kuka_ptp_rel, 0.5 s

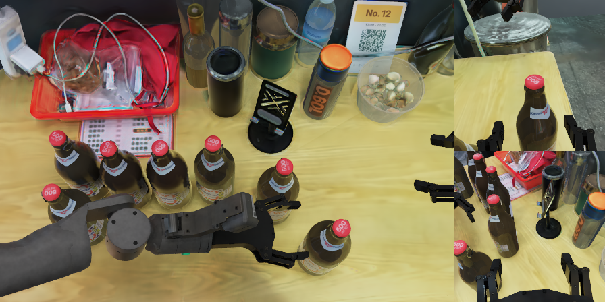R joints -31 52 30 -107 34 15 65, 358 -288 296, 47 77 -43, 85 -52 0, 72. L joints -66 42 111 -104 -57 -15 -16, 295 -95 218, 1 -97 -25, -100 -1 0, 71. Camera 130 26 923, 40 -3 -92, -8 -100 0

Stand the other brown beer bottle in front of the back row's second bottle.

R: GRIP(72.4)
L: PTP_REL {A1 0.90, A2 -3.55, A3 -0.51, A4 1.13, A5 -0.08, A6 1.03, A7 2.12}
L: GRIP(72.4)
